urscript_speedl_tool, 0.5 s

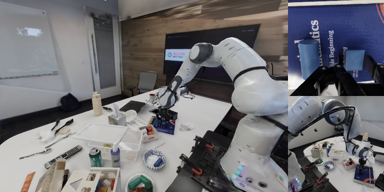R 199 593 913, 8 100 -1, 93 -8 -37, 43. Camera 654, 1 34 94, 100 -3 0

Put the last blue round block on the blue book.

speedl(in_tool([-0.036, 0.018, -0.054, -0.06, -0.04, 0.02]), a=5)
rq_move(131)
